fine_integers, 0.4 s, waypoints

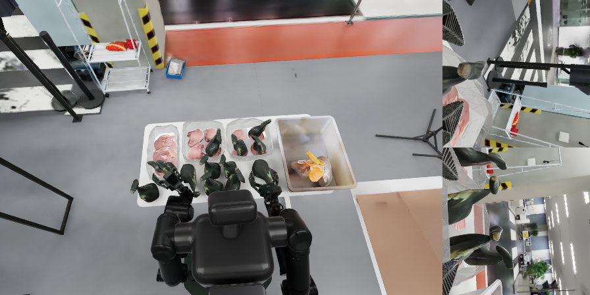R 397 -198 193, 99 15 -2, 15 -98 -10, 95. L 414 358 204, 71 66 -26, 69 -72 8, 73. Camera -132 31 1374, 49 -2 -87, -5 -100 -1
39685,-19775,19298,-21267,-585,-20650,9460,41391,35819,20405,-20312,-8951,-16089,7278

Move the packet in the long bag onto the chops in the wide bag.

39685,-19775,19298,-21267,-585,-20650,9460,44461,39311,19190,-20310,-8967,-16093,7267
